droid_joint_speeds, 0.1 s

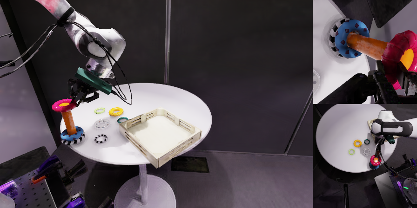R joints -14 8 29 -131 25 108 -58, 355 205 196, -54 32 -78, -67 39 63, 23. Camera 180 -485 528, 61 63 -48, 72 -69 0

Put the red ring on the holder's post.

[0.02, 0.20, 0.00, -0.02, -0.06, 0.20, -0.02, 1.00]
